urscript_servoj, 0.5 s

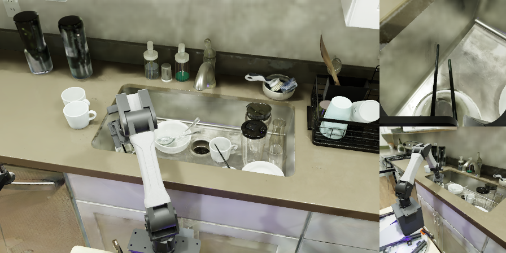R joints 29 140 86 1 -6 -7, 455 267 -99, 48 38 -79, 62 -79 -1, 61. Camera -551 -181 993, 72 14 -68, 19 -98 0
servoj([0.5089, 2.4400, 1.4994, 0.0216, -0.0975, -0.1247])
rq_move(44)

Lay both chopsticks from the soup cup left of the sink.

servoj([0.5085, 2.4642, 1.5215, 0.0308, -0.0985, -0.1219])
rq_move(43)
